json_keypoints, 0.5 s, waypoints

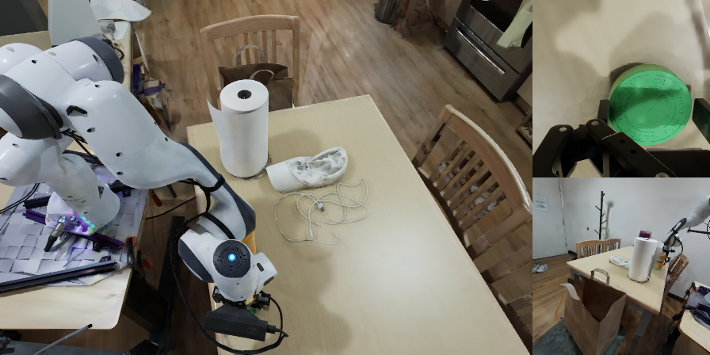R 485 -308 15, 0 0 -100, -99 15 0, 75. Camera 551 -534 938, -1 57 -82, 100 0 -1
{"arm": {"points": [484.7, -308.3, 135.0, 531.5, -315.2, 15.0, 437.7, -300.6, 15.0]}}

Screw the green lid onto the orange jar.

{"arm": {"points": [490.7, -312.3, 131.4, 514.2, -315.4, 11.3, 466.0, -308.7, 11.6]}}
